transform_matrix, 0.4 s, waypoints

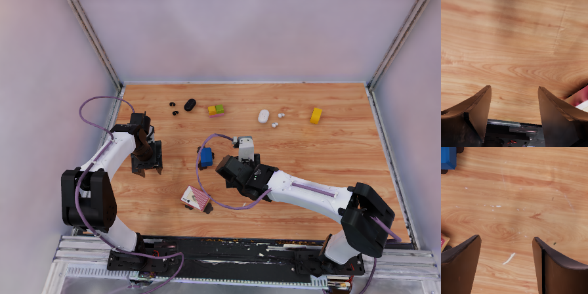R 252 -32 126, 70 9 -71, 12 -99 -1, 61. L 287 288 83, 15 3 -99, 17 -99 -1, 53. Camera -144 -19 973, 51 6 -86, 2 -100 -5
right matrix: 0.703 0.124 0.701 0.252 0.083 -0.992 0.093 -0.032 0.707 -0.008 -0.707 0.126; gripper: 0.061
left matrix: 0.974 0.165 0.154 0.287 0.162 -0.986 0.033 0.288 0.157 -0.007 -0.987 0.083; gripper: 0.053

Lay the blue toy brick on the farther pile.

done
